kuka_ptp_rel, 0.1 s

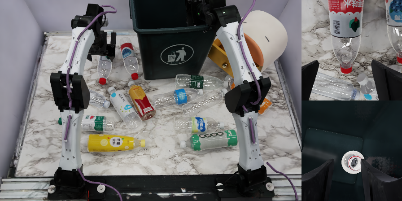R joints 16 136 154 -51 1 -2, 586 -138 271, 80 22 -56, 28 -96 3, 46. L joints -7 142 145 -71 -1 -6, 522 241 115, 36 -2 -93, -3 -100 1, 87. Camera -168 36 974, 48 0 -87, -1 -100 0

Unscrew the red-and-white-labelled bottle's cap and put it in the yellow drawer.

R: PTP_REL {A1 0.00, A2 -0.19, A3 -0.21, A4 0.22, A5 -0.01, A6 0.00}
R: GRIP(44.7)
L: PTP_REL {A1 -0.04, A2 0.07, A3 0.24, A4 -0.15, A5 -0.01, A6 -0.04}
L: GRIP(87.6)
